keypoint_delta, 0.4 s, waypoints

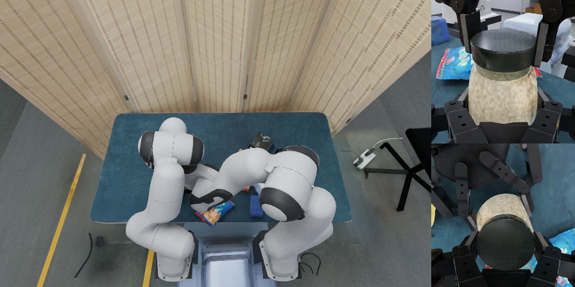R -126 1142 367, 0 100 1, 96 0 28, 57. L -137 1198 381, 58 34 -74, -78 -1 -62, 63. Camera 1242, -2 87 49, 100 2 0

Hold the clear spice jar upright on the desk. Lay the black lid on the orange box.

R499484502519500501482500494 L500500500516500512484500487
